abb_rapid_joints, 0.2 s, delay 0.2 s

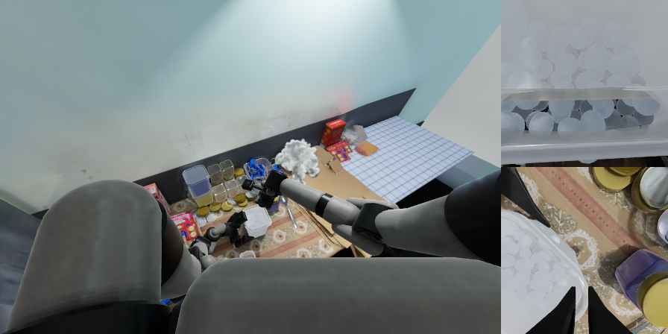R joints -20 7 -49 -75 -15 57 -37, 490 17 125, 11 22 -97, 91 -42 1, 9. L joints 2 -1 21 -41 -46 -42 -59, 424 75 23, 26 -81 -53, -95 -31 1, 86. Torso joints 438. Base. Camera 67 59 802, 69 1 -72, 0 -100 -1
T_ROB_R: MoveAbsJ [-20.1,7.0,-49.3,-75.4,-15.5,57.3,-36.9], vmax, fine, tool0;
T_ROB_R: g_MoveTo 9.5;
T_ROB_L: MoveAbsJ [2.2,-0.6,21.1,-41.2,-46.0,-42.0,-59.0], vmax, fine, tool0;
T_ROB_L: g_MoveTo 85.6;
Set_torso [437.9];
Set_base [0.0,0.0,0.0];

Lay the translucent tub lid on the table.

T_ROB_R: MoveAbsJ [-21.0,12.4,-49.1,-81.9,-12.8,59.5,-37.8], vmax, fine, tool0;
T_ROB_R: g_MoveTo 0.0;
T_ROB_L: MoveAbsJ [2.2,-0.5,21.1,-41.2,-45.7,-42.2,-59.1], vmax, fine, tool0;
T_ROB_L: g_MoveTo 89.6;
